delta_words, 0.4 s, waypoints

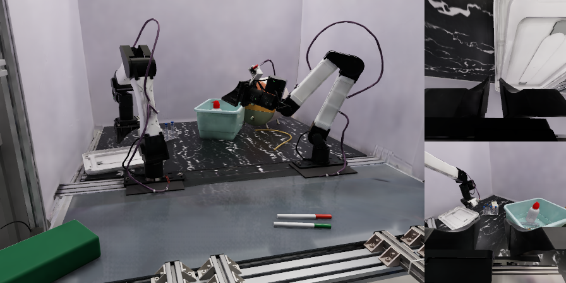R 69 220 1267, -81 -23 54, 55 4 84, 59. L -386 404 1260, 0 100 0, 41 0 -91, 23. Camera 456, 0 31 95, 100 0 0

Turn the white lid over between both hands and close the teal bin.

R left 1 up 2 tipaway 0 open 1 L left 1 down 27 away 2 tipnear 1 close 1
